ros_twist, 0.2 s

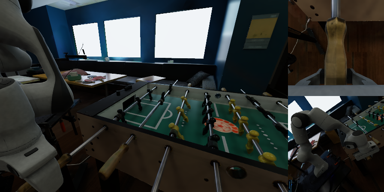R 356 -390 68, 0 0 -100, 86 -51 0, 36. Camera 621 -629 407, 11 93 -36, 99 -11 0

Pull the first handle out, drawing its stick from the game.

twist: {linear: {x: -0.017, y: -0.025, z: 0.000}, angular: {x: 0.00, y: 0.00, z: 0.00}}
gripper: {position: 0.000}
